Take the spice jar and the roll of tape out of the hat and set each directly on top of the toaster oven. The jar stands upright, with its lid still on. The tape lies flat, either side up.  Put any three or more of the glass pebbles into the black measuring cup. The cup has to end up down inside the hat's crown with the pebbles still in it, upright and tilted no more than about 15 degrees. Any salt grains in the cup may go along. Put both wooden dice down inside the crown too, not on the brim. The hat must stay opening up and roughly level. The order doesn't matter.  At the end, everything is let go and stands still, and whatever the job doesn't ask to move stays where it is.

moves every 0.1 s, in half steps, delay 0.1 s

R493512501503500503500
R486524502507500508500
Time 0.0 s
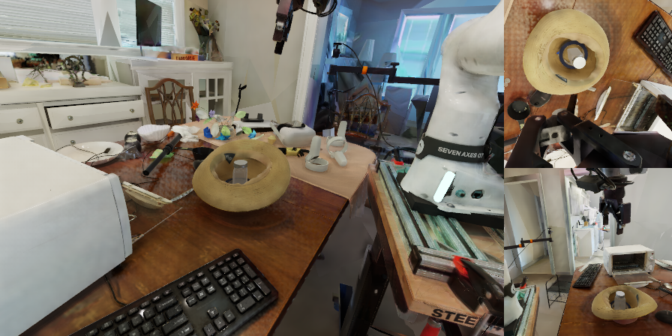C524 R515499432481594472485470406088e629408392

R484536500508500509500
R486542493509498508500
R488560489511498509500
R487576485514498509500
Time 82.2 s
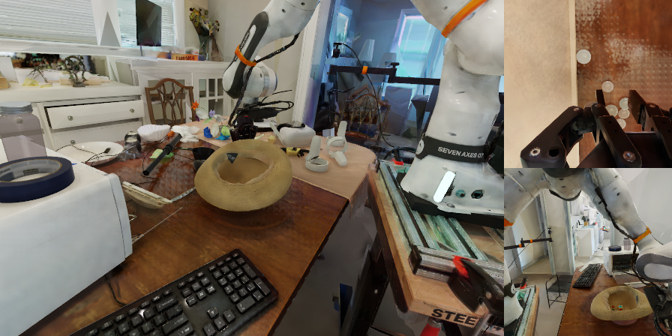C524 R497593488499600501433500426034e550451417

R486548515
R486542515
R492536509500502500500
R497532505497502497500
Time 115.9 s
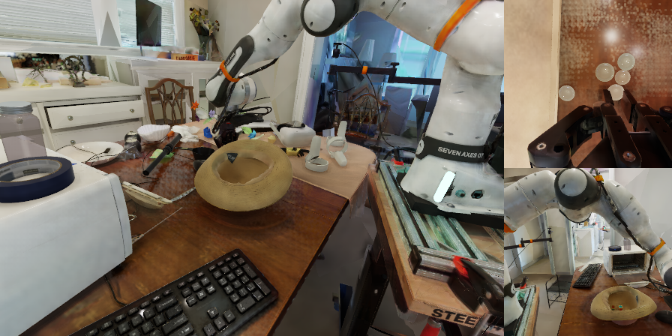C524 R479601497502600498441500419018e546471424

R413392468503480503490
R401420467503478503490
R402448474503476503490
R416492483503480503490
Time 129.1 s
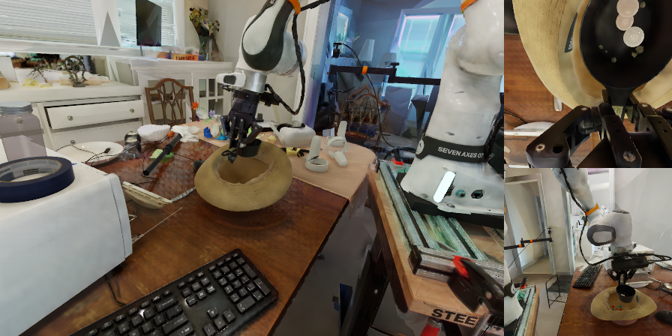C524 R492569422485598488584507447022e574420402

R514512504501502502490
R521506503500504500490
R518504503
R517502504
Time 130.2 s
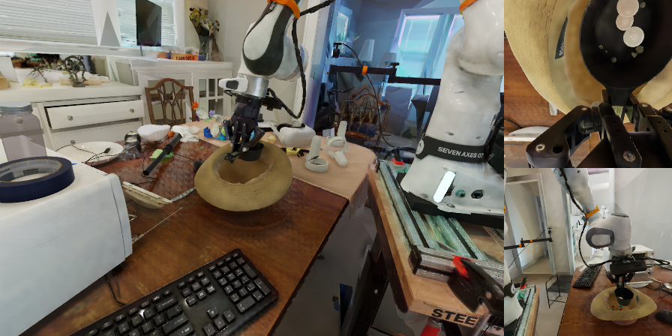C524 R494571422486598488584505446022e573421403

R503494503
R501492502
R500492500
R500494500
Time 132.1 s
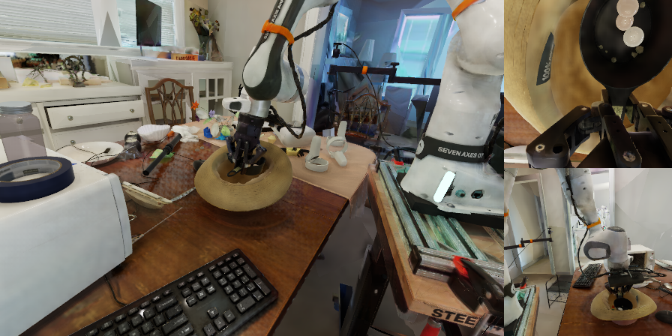C524 R496585423485598491584508447022e565428407

R477542501
R477538499
R477536499
R479536500
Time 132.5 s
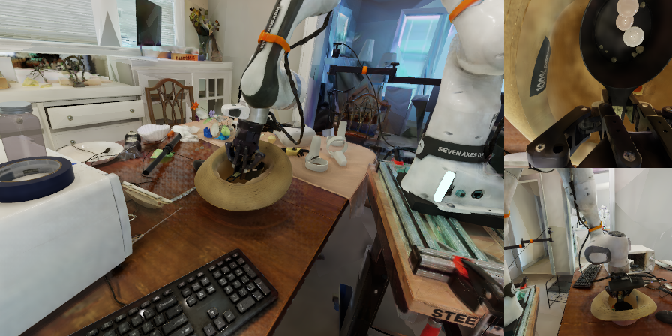C524 R495589423485598491584508447022e562431408

R482534500
R486528496496502501490
R489522491494502500490
R489518491494502500490
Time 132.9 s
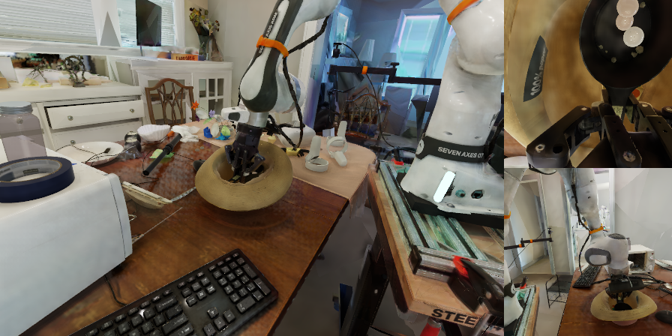C524 R495591423485598491584508447022e561433409

R488516492
R486516493
R488516495
R488516495
R489514496
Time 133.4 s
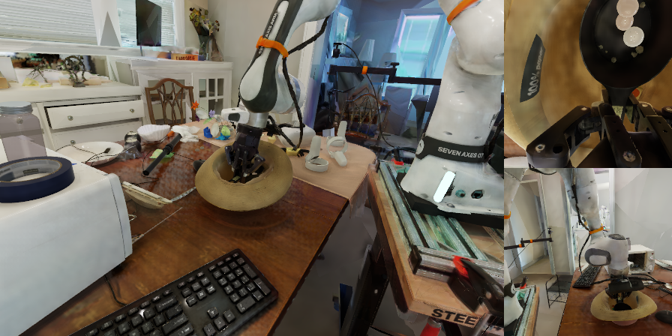C524 R495592423485598490584507446022e561433410

R492512497
R493508498
R497502497
hold
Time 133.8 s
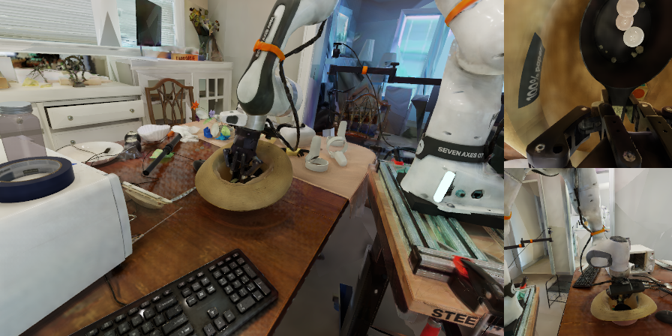C524 R494594422485598489584507446022e560435411

R502496499
R502496499
R502496499
R503496500
R503496500
R503496500
R503496500
R503496500
R503496500
R503496500
R503496500
R503496500
R503496500
R503496500
R504498499
R504500499
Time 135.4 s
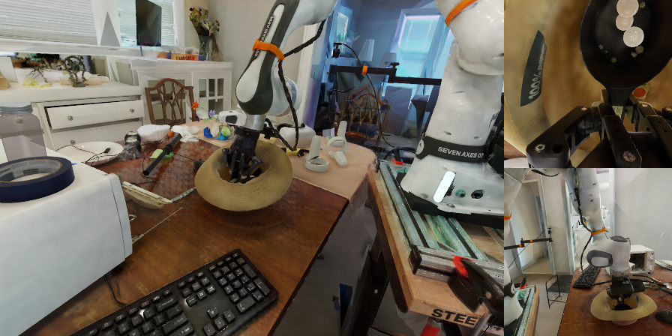C524 R493594422485598488584506446022e559435411

R504500499
hold
hold
hold
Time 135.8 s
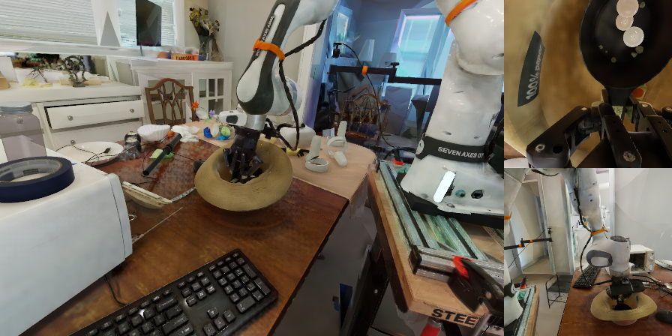C524 R494593422485598488584506446022e560435411

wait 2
R498500501500500500519
R498500501500500500519
R498500501500500500519
R500502500500500500512
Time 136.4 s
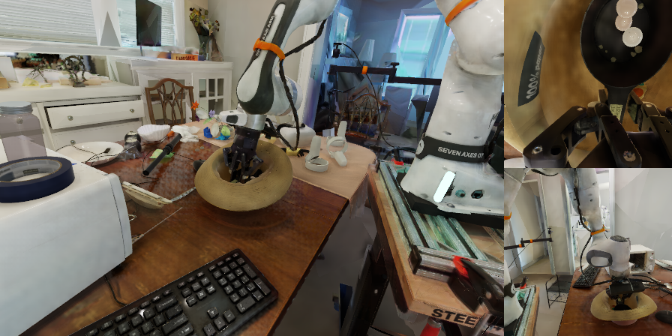C524 R494593422485598488584506446033e560435411

hold
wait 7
R504488499500500497500
R511476498499500496500
R511440498
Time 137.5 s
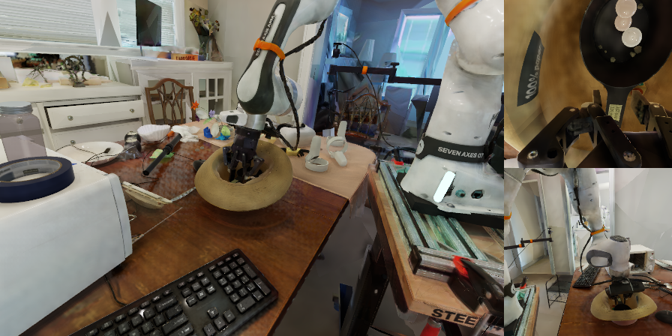C524 R494593422486598488584506446041e560434411

R507404499
R506368498
R506346495
R505338496503502500500
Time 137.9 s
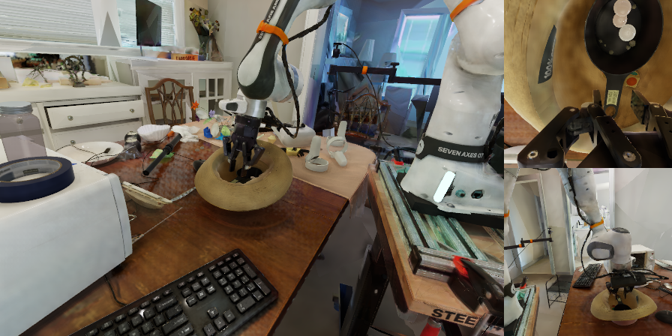C524 R494583422486598487585505447041e566428407

R503338497504504502500
R507386499
R511432498
R514474498
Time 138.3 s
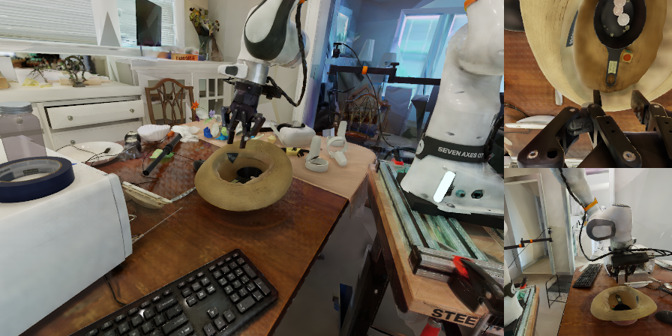C524 R492562422484598487584507447041e579417401

R513496499
R508504501
hold
hold
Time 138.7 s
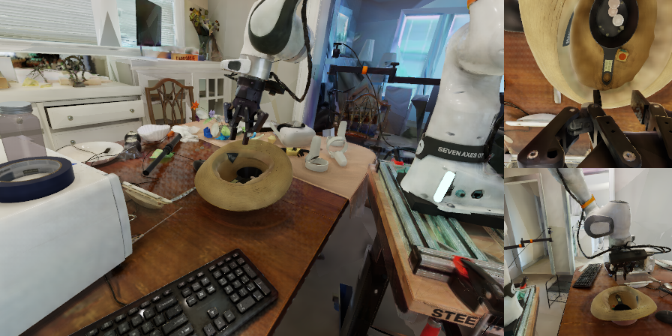C524 R494560422485598488584506446041e582416399

hold
hold
R498498501
R497498503
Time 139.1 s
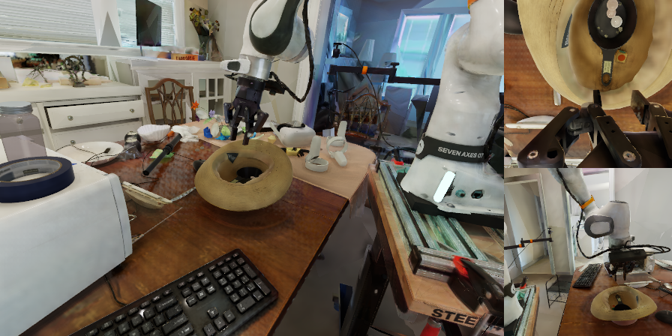C524 R494560422486598489584506446041e581416399

R497498503
R497498500
R497498500
R497498500
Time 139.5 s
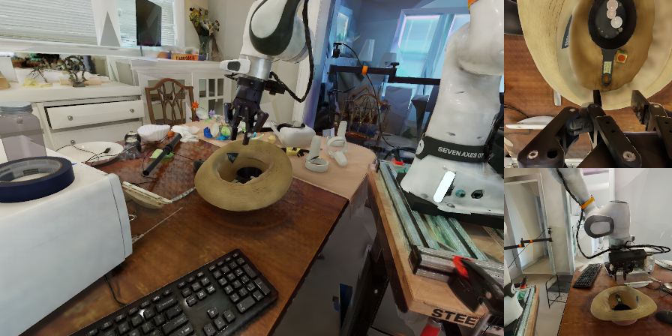C524 R494560422486598489584506445041e582415399

R497498500
hold
hold
hold
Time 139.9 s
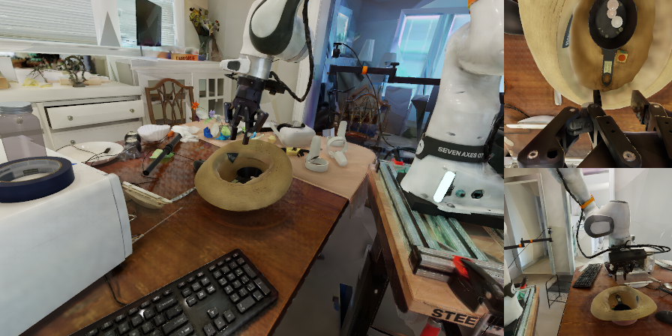C524 R494560422485598489584506445041e582415399

hold
hold
hold
hold
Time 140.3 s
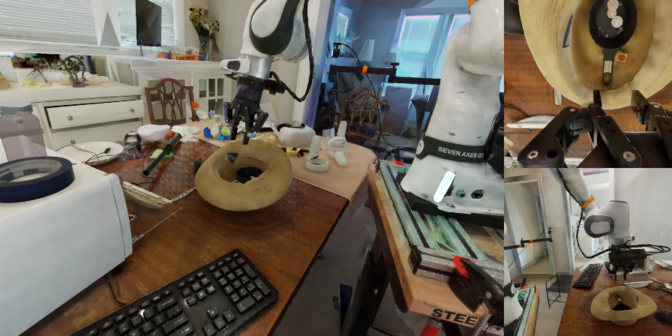C524 R494560422485598489584506445041e582415399

done
